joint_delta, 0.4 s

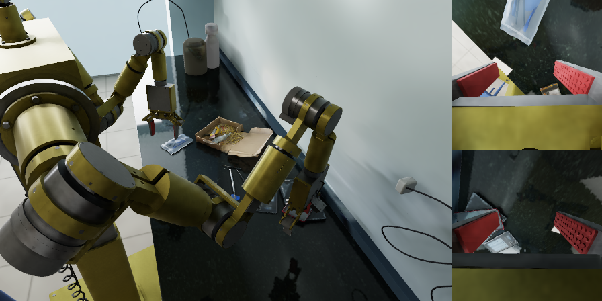R joints -53 100 -97 98 3 -133 -94, 478 -374 113, 3 11 -99, -95 -30 -6, 83. L joints -111 -114 128 -114 -7 144 -93, 339 193 101, -10 -11 -99, 69 -72 2, 83. Camera 18 -757 794, 42 67 -61, 85 -53 0

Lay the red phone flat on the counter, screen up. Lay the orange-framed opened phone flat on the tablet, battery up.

R511555527454437557774500 L533493649545441392157500
